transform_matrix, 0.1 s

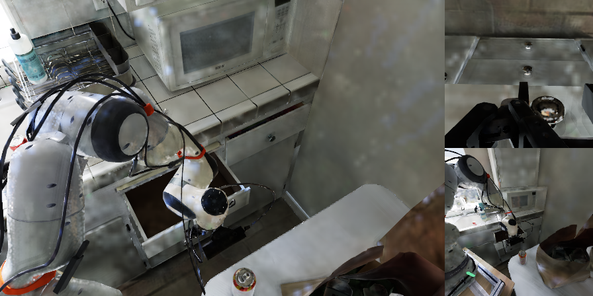R 415 -74 -191, 15 22 -96, -81 59 1, 50. Camera -29 -332 880, 58 24 -78, 39 -92 0
matrix: -0.572 -0.806 0.152 0.415 -0.776 0.591 0.220 -0.074 -0.267 0.008 -0.964 -0.191; gripper: 0.050

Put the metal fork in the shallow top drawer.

matrix: -0.565 -0.811 0.153 0.423 -0.780 0.585 0.223 -0.073 -0.270 0.007 -0.963 -0.189
